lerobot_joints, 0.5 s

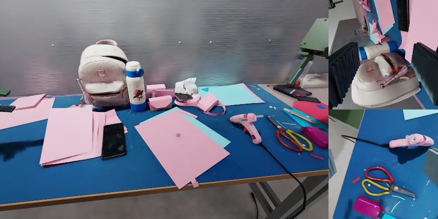R joints 52 52 -34 -70 146 105 -85, 477 -386 231, -15 31 -94, 91 42 0, 86. L joints -66 -3 49 -98 26 -76 -16, 486 457 186, 25 -91 -34, 5 36 -93, 53. Torso joints 386. Base. Head 0 34. Camera 137 1 394, 82 0 -57, 0 -100 0
{"right_j1.pos": 51.8, "right_j2.pos": 52.0, "right_j3.pos": -34.1, "right_j4.pos": -69.6, "right_j5.pos": 146.2, "right_j6.pos": 104.9, "right_j7.pos": -85.2, "right_grip.pos": 100, "left_j1.pos": -65.9, "left_j2.pos": -2.6, "left_j3.pos": 49.2, "left_j4.pos": -98.1, "left_j5.pos": 26.2, "left_j6.pos": -75.9, "left_j7.pos": -15.6, "left_grip.pos": 61, "t1.pos": 386.0, "forward.pos": 0.0, "left.pos": 0.0, "turn_left.pos": 0.0, "pan.pos": 0.0, "tilt.pos": 34.3}

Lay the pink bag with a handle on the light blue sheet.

{"right_j1.pos": 51.8, "right_j2.pos": 52.0, "right_j3.pos": -34.1, "right_j4.pos": -69.6, "right_j5.pos": 146.2, "right_j6.pos": 104.9, "right_j7.pos": -85.2, "right_grip.pos": 100, "left_j1.pos": -65.9, "left_j2.pos": -2.6, "left_j3.pos": 49.2, "left_j4.pos": -98.1, "left_j5.pos": 26.2, "left_j6.pos": -75.9, "left_j7.pos": -15.6, "left_grip.pos": 61, "t1.pos": 386.0, "forward.pos": 12.4, "left.pos": 10.2, "turn_left.pos": 0.0, "pan.pos": 0.0, "tilt.pos": 34.3}
